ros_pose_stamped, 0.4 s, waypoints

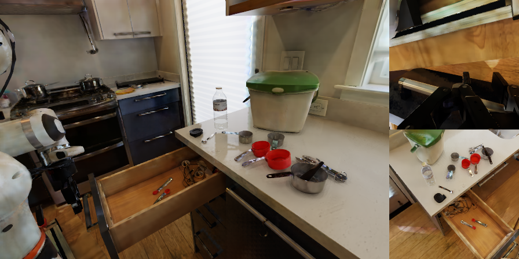R 142 178 -88, -9 -44 -89, 24 86 -45, 34. Camera 85 -458 386, 65 64 -41, 67 -73 -8
pose: {position: {x: 0.1420, y: 0.1776, z: -0.0882}, orientation: {x: -0.131, y: -0.964, z: 0.232, w: 0.015}}
gripper: {position: 0.0341}

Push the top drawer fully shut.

pose: {position: {x: 0.1442, y: 0.1886, z: -0.0940}, orientation: {x: -0.124, y: -0.966, z: 0.224, w: 0.030}}
gripper: {position: 0.0338}
